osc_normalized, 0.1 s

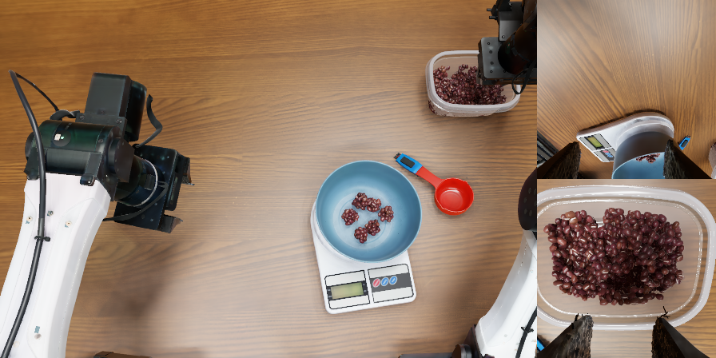R 467 -339 129, 17 -2 -98, -2 -100 2, 32. L 250 167 209, 8 -29 -95, 96 -25 15, 48. Camera 33 42 912, 33 0 -95, -4 -100 -1

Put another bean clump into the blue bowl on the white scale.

[0.011, -0.014, -0.003, 0.001, -0.002, -0.009, 0.27, 0.000, 0.000, 0.000, 0.000, 0.000, 0.000, -0.08]
